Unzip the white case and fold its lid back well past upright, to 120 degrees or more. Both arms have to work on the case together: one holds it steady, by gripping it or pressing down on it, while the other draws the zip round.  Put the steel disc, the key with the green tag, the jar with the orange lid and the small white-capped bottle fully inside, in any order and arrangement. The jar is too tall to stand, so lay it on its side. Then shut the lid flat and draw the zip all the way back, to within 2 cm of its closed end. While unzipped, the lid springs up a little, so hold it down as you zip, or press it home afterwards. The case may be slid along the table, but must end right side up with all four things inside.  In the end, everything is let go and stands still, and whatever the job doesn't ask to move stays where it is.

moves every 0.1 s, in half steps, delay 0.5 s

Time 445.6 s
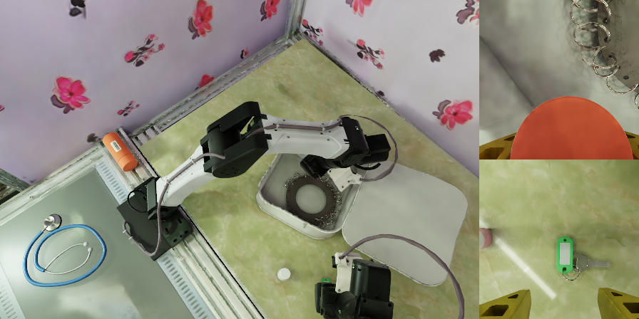C566 R553688254501596529600501495045 L551698340495592539425522437051

L491508498
L492508497
L492508497
R500510503 L492508497496500505516
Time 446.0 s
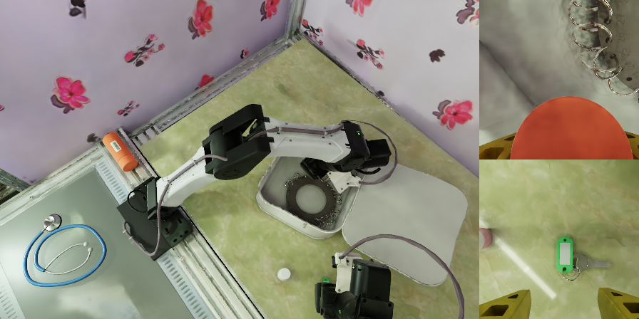C566 R553688254501596529600501495045 L551698340494590542424523439051

R501522506 L492508497498500503516
R503550515500504500500 L494504498498500503512
R504572527503506500500 L501486498
R508578535507506498500 L507468495
R509570540510506497500 L506458492
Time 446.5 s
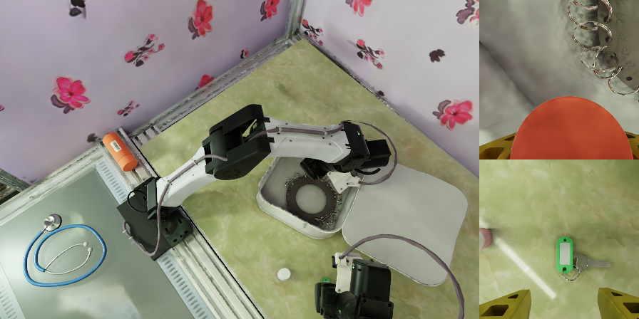C566 R553688254501596529600501495045 L551699340493590542424523439054

R509550543515506497500 L508434483
R508538542515504497500 L511412476
R508522535514504496500 L513412477501500493500
R506514528511504496500 L509422476501500493500
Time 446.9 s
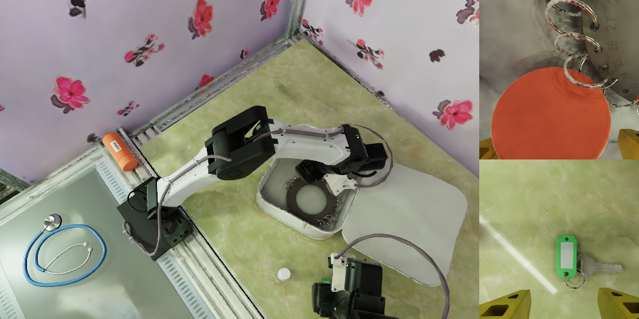C566 R552700254500597523600502494045 L549702339490590541423519439066

R505504522510504497500 L499444482
R504502514507502498500 L499454489502498494500
R502502507 L503458492503496492500
R503504505 L508458493503498490500
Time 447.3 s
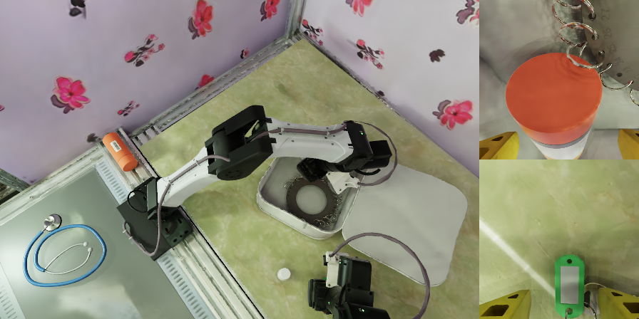C566 R553708257500597525600502493045 L551695338490591541423519439066

R502502504 L511458493503498490500
R502502504 L511460493503498490500
R503502502 L511462493503498490500
L507470498502498491500
